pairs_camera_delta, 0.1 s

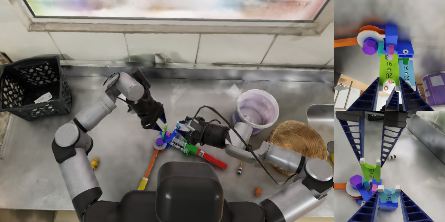R 52 67 1120, -78 -17 60, 40 -88 27, 36. L -18 68 1108, 40 55 73, 47 -81 36, 36. Camera 1181, 1 -40 -92

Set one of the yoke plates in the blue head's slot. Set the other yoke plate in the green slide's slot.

R: position x=+2 y=-4 z=+5 rotation rx=-3.9 ry=-1.8 rz=+5.1 grip=-36 | L: position x=-2 y=+4 z=+3 rotation rx=-0.4 ry=-0.4 rz=+0.4 grip=-36
